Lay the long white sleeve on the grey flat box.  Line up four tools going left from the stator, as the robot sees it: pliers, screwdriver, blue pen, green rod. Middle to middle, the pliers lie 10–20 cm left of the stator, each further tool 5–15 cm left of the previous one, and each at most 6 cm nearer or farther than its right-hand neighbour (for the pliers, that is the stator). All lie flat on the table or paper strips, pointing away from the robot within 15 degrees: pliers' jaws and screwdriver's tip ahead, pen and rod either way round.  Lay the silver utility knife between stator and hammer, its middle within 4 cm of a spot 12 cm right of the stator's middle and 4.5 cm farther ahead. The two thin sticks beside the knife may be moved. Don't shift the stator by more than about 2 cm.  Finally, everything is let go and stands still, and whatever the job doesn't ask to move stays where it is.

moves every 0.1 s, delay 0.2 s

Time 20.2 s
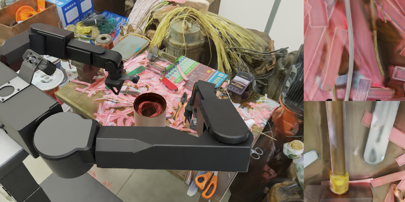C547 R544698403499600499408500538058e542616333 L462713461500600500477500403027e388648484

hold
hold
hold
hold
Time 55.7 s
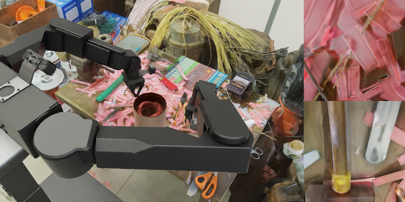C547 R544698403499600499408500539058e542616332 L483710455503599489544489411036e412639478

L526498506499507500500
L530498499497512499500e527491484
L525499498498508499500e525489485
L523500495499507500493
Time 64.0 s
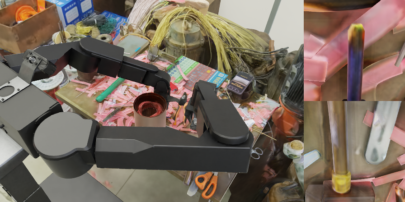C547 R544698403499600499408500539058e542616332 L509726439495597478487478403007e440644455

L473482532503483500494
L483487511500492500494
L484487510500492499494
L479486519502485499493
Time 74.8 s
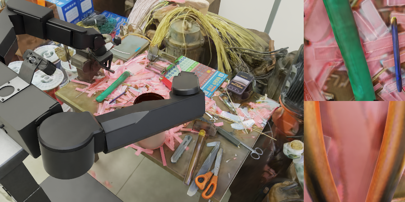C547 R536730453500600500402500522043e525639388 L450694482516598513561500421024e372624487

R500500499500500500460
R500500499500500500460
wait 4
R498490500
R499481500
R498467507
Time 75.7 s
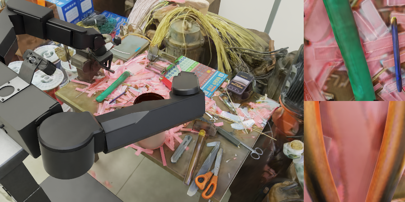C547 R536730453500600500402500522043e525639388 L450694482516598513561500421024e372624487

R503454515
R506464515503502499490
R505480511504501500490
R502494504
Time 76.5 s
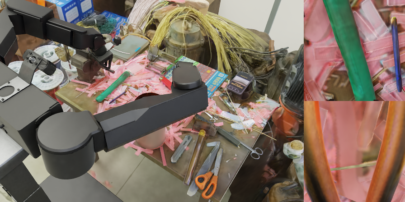C547 R534719455501600499402501520043e526632387 L450694482516598513561500421024e372624487

R503497501
R503497501
R503498500
R502498501
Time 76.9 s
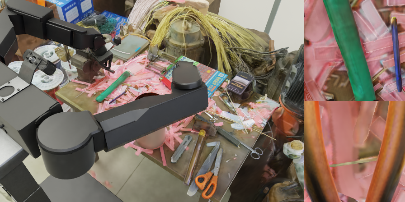C547 R534719455500600500402500521043e526632387 L450694482516598513561500421024e372624487

R502498500
R502498501
R502499501
R501499501
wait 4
R498499502e499499501
R492499506502501502490e498498502
R484498512505503504490e497497504
R476498516507503505490e496496505
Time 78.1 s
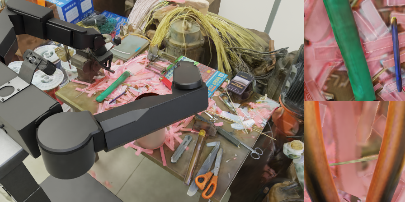C547 R534718456499600501402499522043e526632387 L450694482516598513561500421024e372624487

R465498518508503506490e495495507
R456499520508503507490e493495510
R448499521507503508490e490495513
R445498520507505508490e489494514
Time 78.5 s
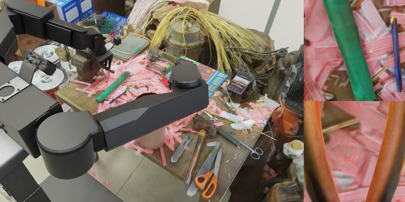C547 R528716463491598515406487533043e526630388 L450694482516598513561500421024e372624487

R445498516506506508490e489492513
R446499510504507508490e489491513
R447501504502508507490e489491513
R448504497499507505490e488491513
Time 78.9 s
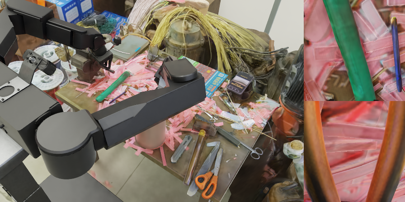C547 R509714471482593531417468546043e523627392 L450694482516598513561500421024e372624487

R450506490497507503490e488491514
R452507484494507502490e487491514
R454509476492506500490e487491513
R459510471491505498490e487491512
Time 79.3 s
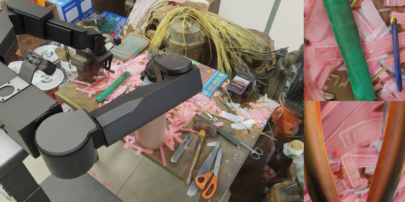C547 R494714469482593532430465562043e519623395 L450694482516598513561500421024e372624487

R461509465489502497490e488491512
R467508462488501496490e488492511
R470507460488500495490e488493510
R475506461488499494490e489494510
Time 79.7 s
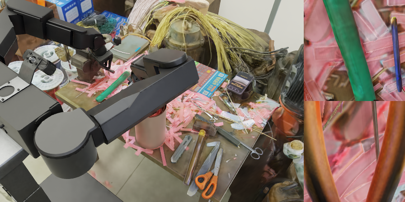C547 R482717457489597521438477575043e516619399 L450694482516598513561500421024e372624487

R478505462488497495490e489495509
R482504466490496496490e490495508
R486502471492496496490e492496507
R489502477493496496490e493497506
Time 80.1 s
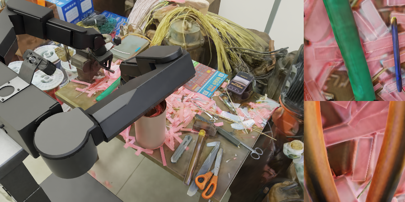C547 R477717445496600508438491578043e513617401 L450694482516598513561500421024e372624487

R490503484495497498490e494499505
R492504491498497499490e495500505
R495503494498497500490
R495503495498497500490
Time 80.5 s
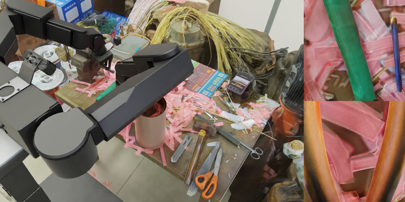C547 R475717438499600502437498578043e512615402 L450694482516598513561500421024e372624487

R496503496
R496504496
R496504496
R495503496
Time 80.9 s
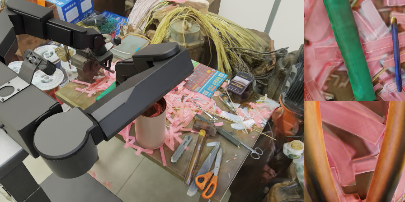C547 R475717438499600501437499578043e512615402 L450694482516598513561500421024e372624487

R496502497
R499502498
hold
hold
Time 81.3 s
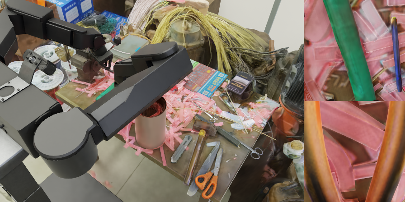C547 R474717437499600500436500577043e511615402 L450694482516598513561500421024e372624487

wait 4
R497510496
R496517493
R495518491e510529496
R496516493e512531493
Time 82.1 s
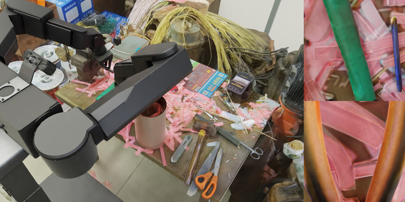C547 R474719437500600501436499577043e511617402 L450694482516598513561500421024e372624487

R494512499501503503490
R503508500501503501490
R506505501
R506506501e510517491
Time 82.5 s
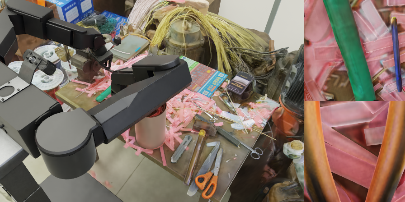C547 R470726433500600499434501575043e513627402 L450694482516598513561500421024e372624487

R507508500e511519490
R503509500501504502490
R506506501501503500490
R507501503501503500490
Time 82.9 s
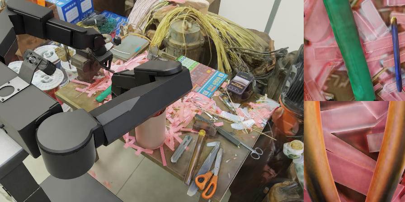C547 R470729433500600499433501575043e514631401 L450694482516598513561500421024e372624487

R508500504501503500490
R508500504501503500490
R508500504501503500490
R508500504501503499490
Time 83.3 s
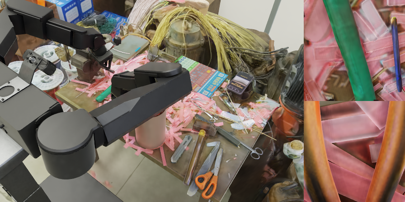C547 R470730432500600499433501575043e514632401 L450694482516598513561500421024e372624487

R508499504501503499490
R507500503
R504500501e504504496
hold
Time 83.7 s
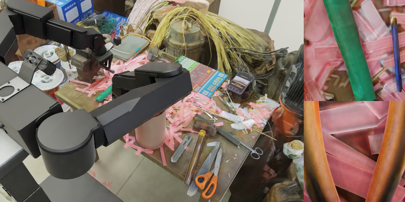C547 R472730433500600500435501576043e515633401 L450694482516598513561500421024e372624487

hold
hold
hold
hold
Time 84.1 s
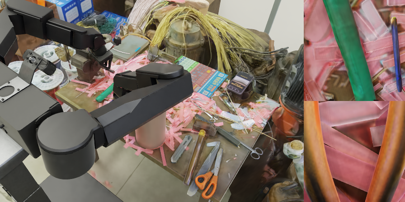C547 R472730434500600500436500577043e515633400 L450694482516598513561500421024e372624487

R500500500500500500515
R500500500500500500515
R499500500500500500514
hold
R500501498
R500501498
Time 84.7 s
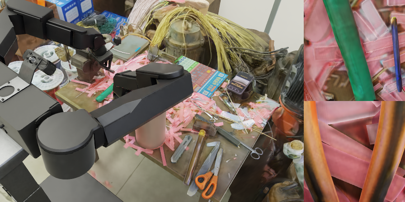C547 R472729434500600500436500577056e515633400 L450694482516598513561500421024e372624487

R500501498
R500488499
R500475499
R501456505
R505443511503499500500
R509441518504499499500
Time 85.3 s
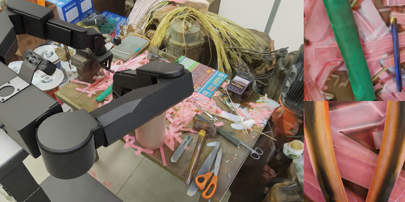C547 R471722432499600497436502577056e516628399 L450694482516598513561500421024e372624487

R511445519
R511447522
R513446526e486449496
R509465520503501499500e487462499
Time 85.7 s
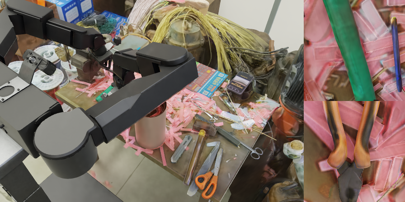C547 R474704437499600497435501576056e516614397 L450694482516598513561500421024e372624487

R509485512503500496500
R498503501
R497505499
R497502500
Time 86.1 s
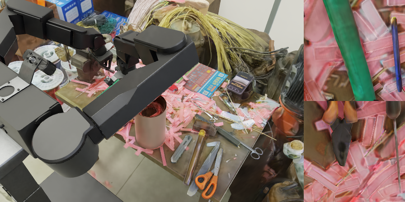C547 R478692443499600501437499577056e514603395 L450694482516598513561500421024e372624487

R497502501
R497501501
hold
hold
